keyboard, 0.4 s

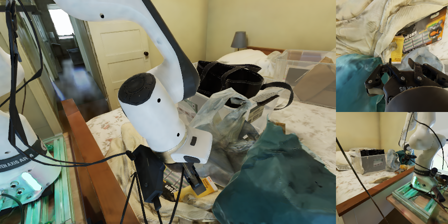R 62 414 317, 34 92 18, -36 -5 93, 61. Camera 534, -2 50 86, 100 4 0

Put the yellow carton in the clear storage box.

> f10 i2 l1
